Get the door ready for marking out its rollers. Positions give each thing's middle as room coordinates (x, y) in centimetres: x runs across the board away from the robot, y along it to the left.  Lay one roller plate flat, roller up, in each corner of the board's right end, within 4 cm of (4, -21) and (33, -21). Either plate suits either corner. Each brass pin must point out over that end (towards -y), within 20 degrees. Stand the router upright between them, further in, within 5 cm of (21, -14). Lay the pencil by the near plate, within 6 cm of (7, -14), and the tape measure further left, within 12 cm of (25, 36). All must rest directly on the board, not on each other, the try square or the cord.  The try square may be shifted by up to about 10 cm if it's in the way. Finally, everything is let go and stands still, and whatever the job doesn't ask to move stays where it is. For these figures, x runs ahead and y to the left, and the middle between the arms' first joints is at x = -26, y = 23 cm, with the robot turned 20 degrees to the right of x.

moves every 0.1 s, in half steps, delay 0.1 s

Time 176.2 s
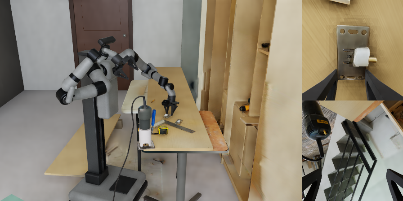C520 R469605636574564478557460572089e373634626 L527701712489598486413498550037e485635794

L505498496
L508494497
L506496498
L505496496
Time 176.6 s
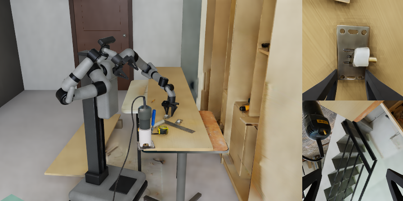C520 R469605636574564478557460572089e373634626 L527701712489598486414498550037e485634794

L505496496
L506496498
L504496499
hold
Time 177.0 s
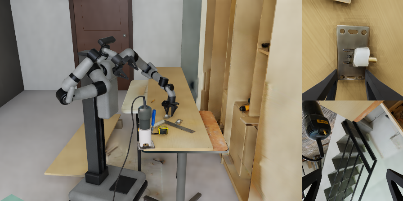C520 R469605636574564478557460572089e373634626 L527701712490598485414498551037e485634794

hold
L501498497499500498514
L500500500499500498513
L500500500500500500512
hold
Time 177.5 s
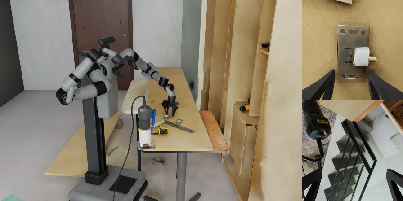C520 R469605636574564478557460572089e373634626 L528701712490598485414499551048e485634794

hold
hold
L499482498500500500540
L499466498498500501540
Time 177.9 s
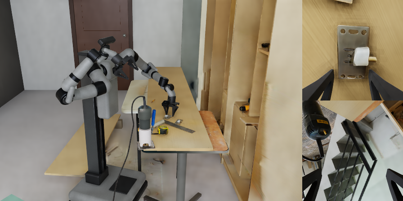C520 R469605636574564478557460572089e373634626 L528700712490598485414499551061e486634794

L491448469489500504529
L492440448481498507509
L480450409476496509500
L472462376470494511500
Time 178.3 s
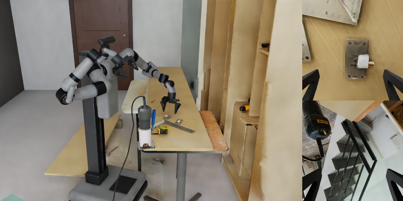C520 R469605636574564478557460572089e373634626 L526690702487596474413502549089e487635790

L469470358473488508500
L476474360480480503500
L473484363487478505500
L469482358488478507500
